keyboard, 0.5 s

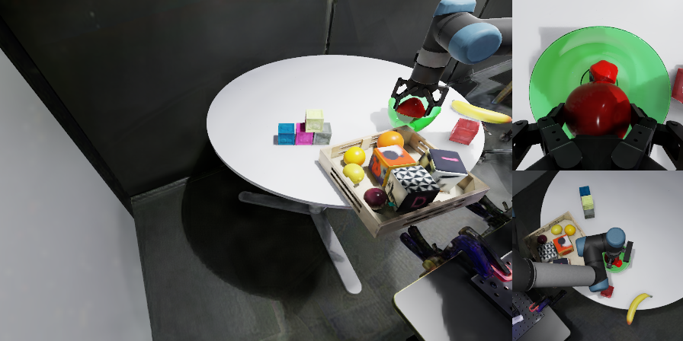R 464 475 698, -1 100 0, 85 0 -52, 76. Camera 548, -6 71 70, 100 8 0

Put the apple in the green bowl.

> f2 s1 x39
